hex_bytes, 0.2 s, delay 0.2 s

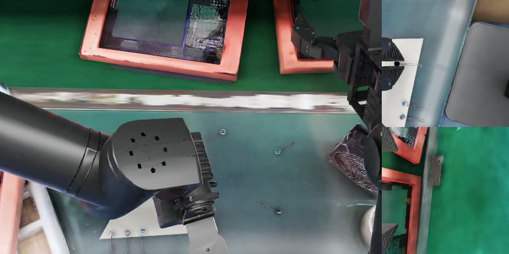R 234 711 429, -10 56 82, 99 0 13, 108. L -10 824 111, 0 100 1, -96 1 -27, 8. Camera 869, 0 95 31, 100 0 0

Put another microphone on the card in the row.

80080080080080080000082384F87280B801878F7E
